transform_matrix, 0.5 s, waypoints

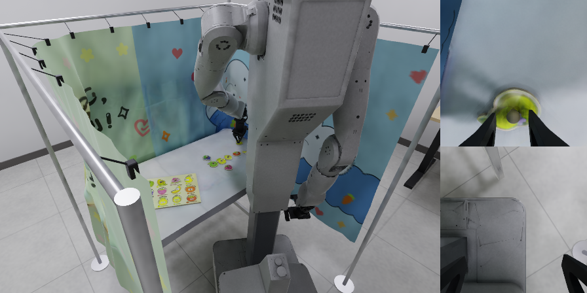R 85 -210 -210, 39 0 -92, 0 -100 0, 89. L 563 26 20, 0 0 -100, -84 55 0, 31. Base. Head 17 69. Camera -868 326 968, 82 -10 -56, -12 -99 0
right matrix: 0.922 -0.003 0.387 0.085 -0.005 -1.000 0.002 -0.210 0.387 -0.004 -0.922 -0.210; gripper: 0.089
left matrix: -0.549 -0.836 -0.004 0.563 -0.836 0.549 0.002 0.026 0.001 0.005 -1.000 0.020; gripper: 0.031
base: 0.000 0.000 0.000
head: 0.303 1.203

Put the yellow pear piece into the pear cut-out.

right matrix: 0.922 -0.003 0.386 0.085 -0.005 -1.000 0.003 -0.210 0.386 -0.004 -0.922 -0.210
left matrix: -0.552 -0.834 0.000 0.564 -0.834 0.552 0.004 0.023 -0.004 0.002 -1.000 0.022; gripper: 0.000
base: 0.000 0.000 0.001
head: 0.303 1.205
